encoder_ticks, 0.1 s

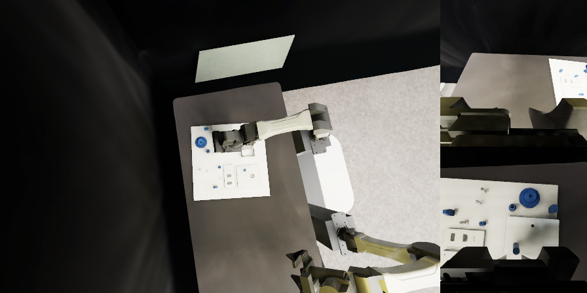R joints -4 116 92 -43 -1 1, 439 -275 61, 39 -2 -92, -7 -100 -1, 34. L joints -1 71 72 -42 0 -1, 332 244 223, 74 -2 -67, -1 -100 2, 73. Camera 520 -124 1058, -2 -16 -99, -98 20 -1
2007,3368,3100,1555,2041,2054,34,2040,2859,2862,1568,2053,2036,73

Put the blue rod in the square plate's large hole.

2003,3369,3118,1561,2041,2048,34,2040,2859,2862,1568,2053,2036,73
